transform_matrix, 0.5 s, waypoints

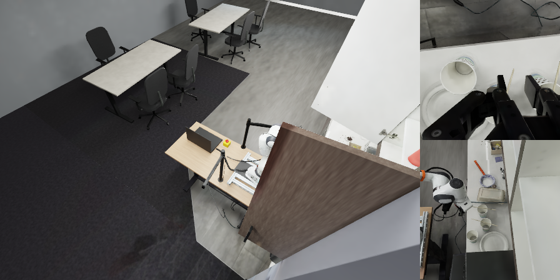R 417 88 289, -3 1 -100, 10 100 1, 30. Camera 152 -1082 1880, -37 50 -78, 81 59 0
matrix: -0.995 0.099 -0.029 0.417 0.099 0.995 0.009 0.088 0.030 0.006 -1.000 0.289; gripper: 0.030

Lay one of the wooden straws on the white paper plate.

matrix: -0.982 0.191 -0.001 0.525 0.191 0.982 -0.001 0.216 0.001 -0.001 -1.000 0.198; gripper: 0.022
